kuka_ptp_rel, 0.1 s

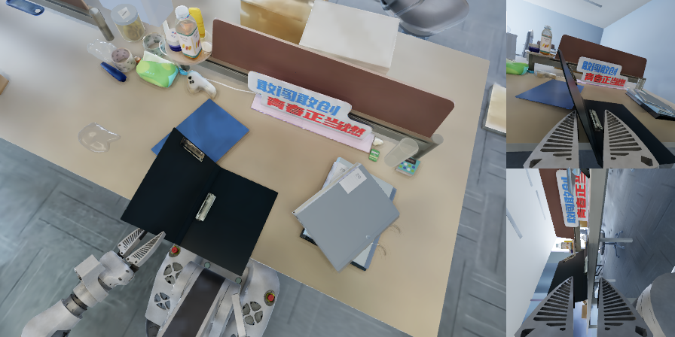R joints -116 -15 4 -85 73 -28 59, 118 -113 5, 79 61 0, -1 0 -100, 42. L joints 136 14 -3 -127 -23 -16 -12, 195 188 117, 94 -26 -20, -21 -95 25, 46. Base. Camera 212 -126 949, 32 14 -93, 41 -91 0

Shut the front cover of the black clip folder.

R: PTP_REL {A1 0.00, A2 -0.04, A3 -0.04, A4 0.01, A5 0.06, A6 0.03, A7 0.00}
R: GRIP(44.1)
L: PTP_REL {A1 0.50, A2 -0.73, A3 1.34, A4 -1.45, A5 5.79, A6 0.28, A7 2.16}
L: GRIP(47.3)
